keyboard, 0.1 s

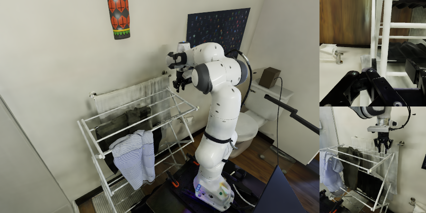R 154 652 1085, 1 100 1, -80 1 -61, 46. Camera 964, 0 60 80, 100 0 0

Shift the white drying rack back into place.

> f3
